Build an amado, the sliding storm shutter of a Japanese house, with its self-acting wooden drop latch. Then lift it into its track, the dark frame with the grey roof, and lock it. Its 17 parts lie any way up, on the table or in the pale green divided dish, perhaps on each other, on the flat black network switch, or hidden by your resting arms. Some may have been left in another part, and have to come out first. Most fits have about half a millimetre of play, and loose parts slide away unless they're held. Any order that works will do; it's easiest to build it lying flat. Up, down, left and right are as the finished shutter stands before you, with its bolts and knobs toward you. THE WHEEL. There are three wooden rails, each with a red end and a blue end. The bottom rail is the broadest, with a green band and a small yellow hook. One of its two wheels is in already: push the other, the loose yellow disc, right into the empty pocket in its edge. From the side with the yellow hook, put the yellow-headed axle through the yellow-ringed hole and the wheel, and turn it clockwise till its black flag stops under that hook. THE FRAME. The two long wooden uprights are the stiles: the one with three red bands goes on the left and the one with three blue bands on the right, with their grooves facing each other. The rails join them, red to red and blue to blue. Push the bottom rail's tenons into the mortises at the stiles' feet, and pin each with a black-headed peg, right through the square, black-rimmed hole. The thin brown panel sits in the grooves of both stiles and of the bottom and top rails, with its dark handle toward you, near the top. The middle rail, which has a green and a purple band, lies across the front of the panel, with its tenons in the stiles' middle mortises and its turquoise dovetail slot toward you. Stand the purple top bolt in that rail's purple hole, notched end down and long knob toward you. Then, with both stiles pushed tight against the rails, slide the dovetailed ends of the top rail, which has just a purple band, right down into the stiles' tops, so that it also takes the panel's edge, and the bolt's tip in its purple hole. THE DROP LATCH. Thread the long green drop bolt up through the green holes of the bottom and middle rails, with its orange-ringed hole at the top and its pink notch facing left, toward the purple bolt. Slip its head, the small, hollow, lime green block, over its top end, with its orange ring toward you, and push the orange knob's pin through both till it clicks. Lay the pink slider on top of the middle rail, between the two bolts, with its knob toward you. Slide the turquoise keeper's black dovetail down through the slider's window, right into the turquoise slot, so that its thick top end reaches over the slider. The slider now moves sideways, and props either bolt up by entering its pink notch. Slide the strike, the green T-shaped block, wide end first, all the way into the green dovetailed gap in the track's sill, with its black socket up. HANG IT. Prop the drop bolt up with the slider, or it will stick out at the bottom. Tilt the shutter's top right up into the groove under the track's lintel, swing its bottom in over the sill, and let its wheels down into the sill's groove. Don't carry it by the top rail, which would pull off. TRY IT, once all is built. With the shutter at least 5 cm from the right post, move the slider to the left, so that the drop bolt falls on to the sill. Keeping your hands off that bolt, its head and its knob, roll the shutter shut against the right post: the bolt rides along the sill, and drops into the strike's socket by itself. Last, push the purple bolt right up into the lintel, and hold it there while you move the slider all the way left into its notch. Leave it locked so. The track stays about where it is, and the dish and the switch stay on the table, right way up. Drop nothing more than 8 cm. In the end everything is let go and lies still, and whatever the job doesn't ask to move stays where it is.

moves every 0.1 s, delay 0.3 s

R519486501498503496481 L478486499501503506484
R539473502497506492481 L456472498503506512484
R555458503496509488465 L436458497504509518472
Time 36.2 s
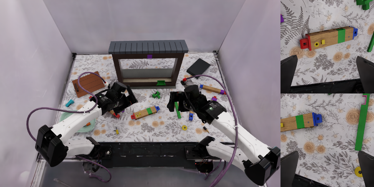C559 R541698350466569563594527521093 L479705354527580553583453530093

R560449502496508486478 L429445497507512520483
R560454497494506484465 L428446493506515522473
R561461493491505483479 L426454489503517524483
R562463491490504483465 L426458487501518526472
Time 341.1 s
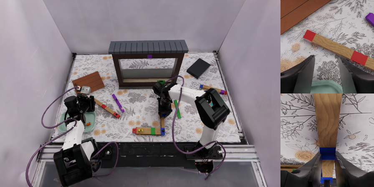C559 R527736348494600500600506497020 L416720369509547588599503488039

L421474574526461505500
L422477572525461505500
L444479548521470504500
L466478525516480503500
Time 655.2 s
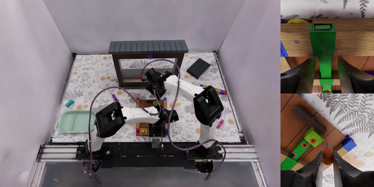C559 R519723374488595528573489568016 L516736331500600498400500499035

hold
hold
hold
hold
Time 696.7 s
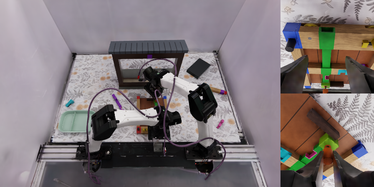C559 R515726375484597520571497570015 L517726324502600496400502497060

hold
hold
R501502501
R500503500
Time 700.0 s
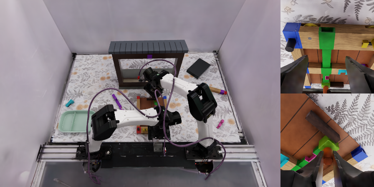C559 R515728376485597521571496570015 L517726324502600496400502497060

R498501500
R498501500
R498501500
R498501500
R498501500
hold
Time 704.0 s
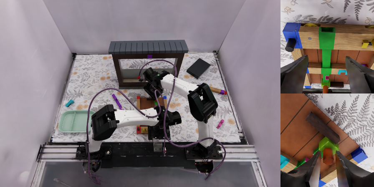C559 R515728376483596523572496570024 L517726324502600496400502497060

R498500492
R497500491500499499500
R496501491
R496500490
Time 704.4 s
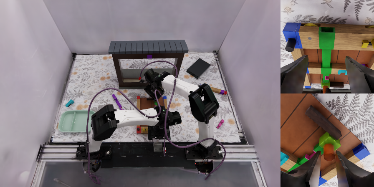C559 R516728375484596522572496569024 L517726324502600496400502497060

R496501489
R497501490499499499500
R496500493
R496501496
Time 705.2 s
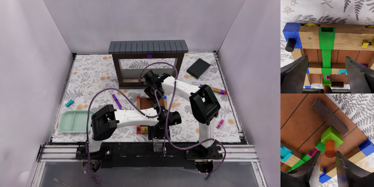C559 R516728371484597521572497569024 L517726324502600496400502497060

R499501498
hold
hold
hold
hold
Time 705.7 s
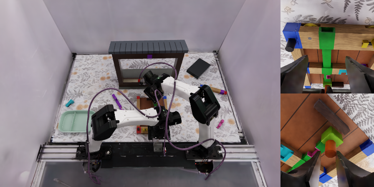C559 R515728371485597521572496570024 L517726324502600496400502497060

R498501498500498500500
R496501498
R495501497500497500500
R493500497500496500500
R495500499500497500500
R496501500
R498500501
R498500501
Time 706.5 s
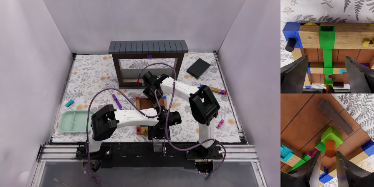C559 R514728370485597521571496571024 L517726324502600496400502497060

R498500501
R498500501
R498500501
R498500501
R498501501
R498501501
R499502501
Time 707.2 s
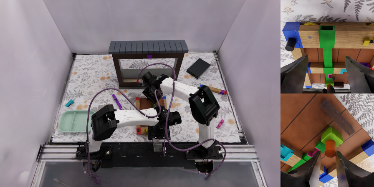C559 R514728370485597521570495571024 L517726324502600496400502497060

R499502501
R499502501
R499502501
R499502501
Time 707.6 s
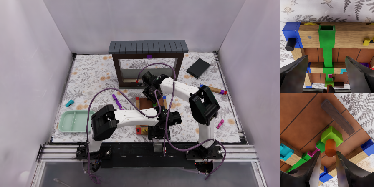C559 R514728370485597521569495572024 L517726324502600496400502497060

R499502501
R499502501
R499501501
R499501501
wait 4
R500499500
R500499500500500500516
R501500500500500500516
R501499501500500500513
R503499502
R504499502
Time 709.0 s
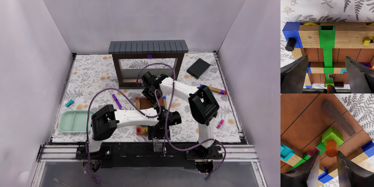C559 R513728370484597520569497572033 L517726324502600496400502497060

R503499502
R503499501
R503499501 L477488494500497500500
R502499501 L455476489500493500500
R502499501 L449474490500478500500
R502499501 L457473496501463499500
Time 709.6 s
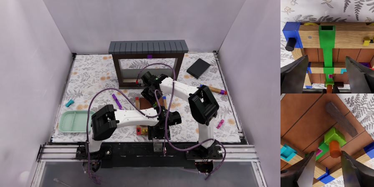C559 R512728369483597519569498573040 L517726324502600496400502497060

R502490501 L470484503501451500500
R502481501 L472501506499444503500
R499479507500501499495 L471505509499441504493
R498481513499501499495 L472505509500439504493
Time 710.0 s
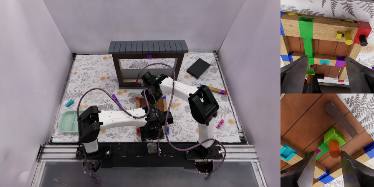C559 R513728369483597520569497573040 L507718321506600497402505480060

R496491521496501498485 L474504509500439503488
R496504527493501497489 L475504508500439503493
R497513530491501496482 L475504508500439502489
R497515528490500496489 L476504508500439502493
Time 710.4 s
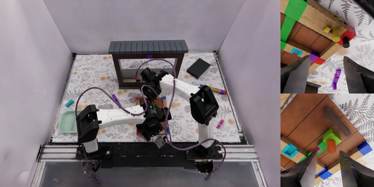C559 R510721373481596522569497573034 L501718324505600499425504434053

R497515517491499497486 L476504507500439501488
R498517508492499499493 L478502507501439500492
R502522496493499499487 L478502507501439500488
R502525498495500501492 L480500508502439499493
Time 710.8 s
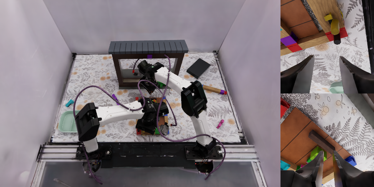C559 R506724387485597520570496571014 L495719327503600502478503403039

R501520497496500501500 L481498508503440498494
R500516496496500501500 L482497508504440497500
R499512496497500501500 L483497508504440497500
R500510496497500501500 L484498509504440497500
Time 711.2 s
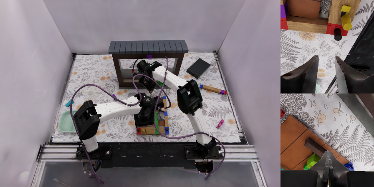C559 R507727387486598517569497572000 L489720329501600502526502404027

R500510495496500501500 L484499510504440497500
R501510495496500501500 L484500510505440497500
R501509495496500501500 L487501511505440496500
R501507496 L492502513506440496500
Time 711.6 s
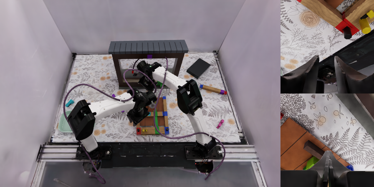C559 R507729388486598517569498572000 L484719331499600504573503432026

R501504498 L517515519505452496500
L539527524505464497500
L538526521504478498500
L530517518505487498500
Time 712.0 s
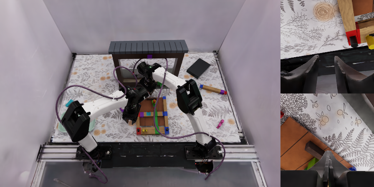C559 R507731386485598514569500572000 L479719333498600505598503480026

L517502514506492497500
L511494512507495497500
L508494510506497497500
L506495509505498498500
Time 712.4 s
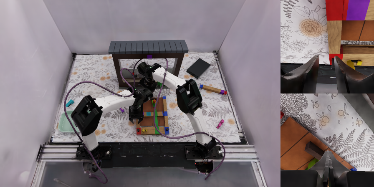C559 R507731386485598513569501572000 L486728336496600504600504502026

L506495508504499498500
L504496506503499499500
L503497503
hold
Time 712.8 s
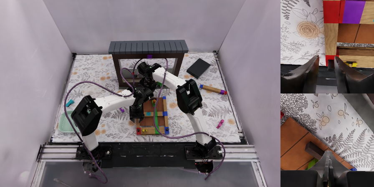C559 R507731386485598513569501572000 L488727337497600506600503505026

hold
hold
hold
L499505500
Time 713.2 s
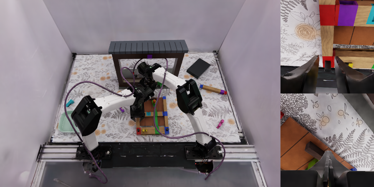C559 R507731386485598513569501572000 L489727339497600509600502506026

L500509500
L500512500
L499512500
L497515498
L495518497
L494520496498500502500
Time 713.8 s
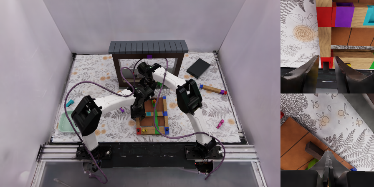C559 R507731386485598513569501572000 L490727340499599510600501506026

L493523495498500503500
L493521495497500503500
L494517496497500503500
L494515496497500503500
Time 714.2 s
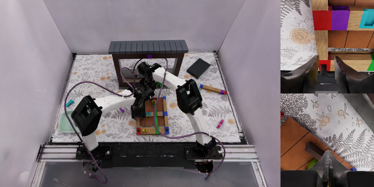C559 R507731386485598513569501572000 L491728340500599511600499506026

L493514495497500503500
L493514495497500504500
L492514495497500504500
L493513495497500504500
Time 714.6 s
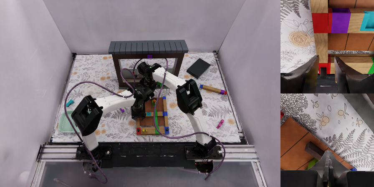C559 R507731386485598513569501572000 L491729340501599512600498506026

L495508496498500502500
L498503499
hold
hold
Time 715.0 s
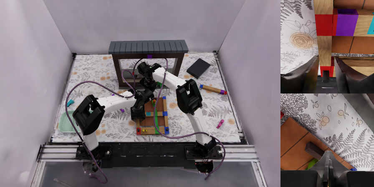C559 R507731386485598513569501572000 L489732339498600509600502506026

hold
hold
hold
hold
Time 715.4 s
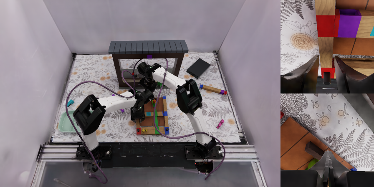C559 R507731386485598513569501572000 L489733339498600509600502506026

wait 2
L500502500
L499505500
L500507500
L500509501
L501509502
L501511502
L500509502
L500507502
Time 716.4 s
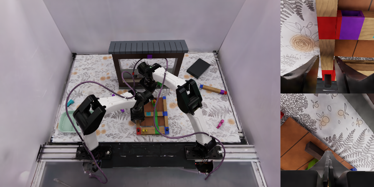C559 R507731386485598513569501572000 L489735339498600509600501506026

L500506501
L500505501
L499505500
L499505500
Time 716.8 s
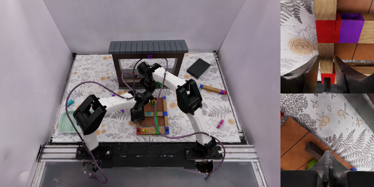C559 R507731386485598513569501572000 L489736339499599510600501506026

L499504500
L499503500
hold
hold
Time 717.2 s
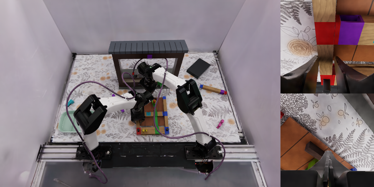C559 R507731386485598513569501572000 L489737339498600510600501506026

hold
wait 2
L500500500499500500474
L500500500499500500474
L500500500500500500481
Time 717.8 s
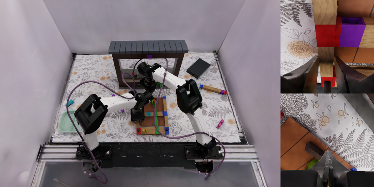C559 R507731386485598513569501572000 L489737339498600509600502505026

L500499500500500501481
L500499500500500501481
L498502500
L497505500499500502490
L496507500
L495509499499500503490
L495508499499500503490
L495508499499500503490
L495508499499500503490
L495508499499500503490
L495508499499500503490
L495508499499500503490
L495508499499500503490
L495508499499500503490
R502500501500504500500 L495508499499500503490
R503500501500508500500 L495508499499500503490
R505500502500512500500 L495508499499500503490
R506500502501515500500 L495508499499500503490
R506499504502517500500 L495508499499500503490
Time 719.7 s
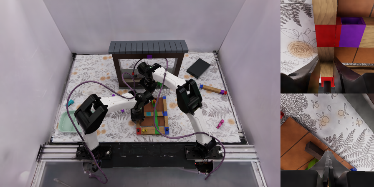C559 R507732386485598513570501572000 L489737339498600509600501505020

R506497506502517500500 L495508499499500503490
R504496508503518500500 L495508499499500503490
R505497508503518500500 L495508499499500503490
R505498508503518500500 L495508499499500503490
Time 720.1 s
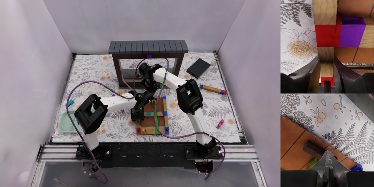C559 R509733385488598512578502563000 L489737339498600509600501505020

R506498507503517500500 L495508499499500503490
R504499507503515500500 L495508499499500503490
R504500507504513500500 L495508499499500503490
R502502506504509500500 L495508499499500503490
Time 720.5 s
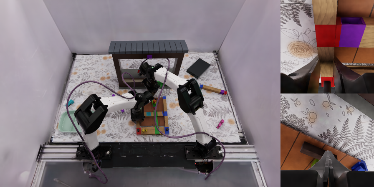C559 R511733385490599514587501549000 L489737339498600509600501505020

R501504505504506500500 L495508499499500503490
R499502506504504500500 L495508499499500503490
R499500507504503500500 L495508499499500503490
R498498507504502500500 L495508499499500503490
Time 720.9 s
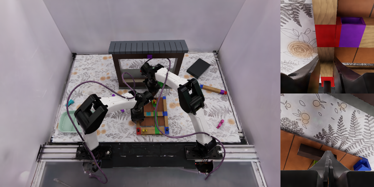C559 R512734385492599515591501541000 L489737339498600509600501505020

R499498506503502500500 L495508499499500503490
R499498506503502500500 L495508499499500503490
R499498506503501500500 L495508499499500503490
R499498506503501500500 L495508499499500503490
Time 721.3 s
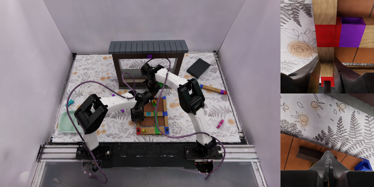C559 R512735385492599515592501540000 L489737339498600509600501505020

R499498504 L495508499499500503490
R499498503 L495508499499500503490
R499498502 L495508499499500503490
L495508499499500503490
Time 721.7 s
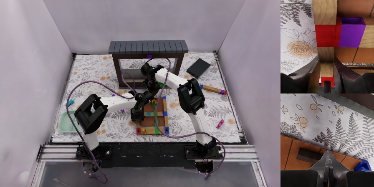C559 R512735386493598517592500539000 L489737339498600509600501505020

L495508499499500503490
L495508499499500503490
L495508499499500503490
L495508499499500503490
L495508499499500503490
L495508499499500503490
L495508499499500503490
L495508499499500503490
R499499498 L495508499499500503490
R499499495 L495508499499500503490
R500500493 L495508499499500503490
R501502491 L495508499499500503490
R503506489 L495508499499500503490
